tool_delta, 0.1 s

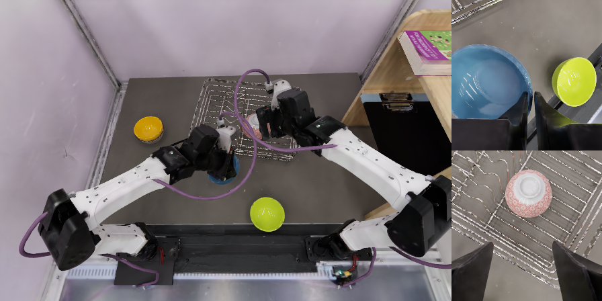R 123 648 461, -29 61 74, 93 -1 37, 71. L -4 703 321, 65 69 33, 70 -37 -61, 6. Camera 854, -3 87 49, 100 4 0

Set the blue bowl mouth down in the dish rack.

R495487448498516501505 L539514470479515469494
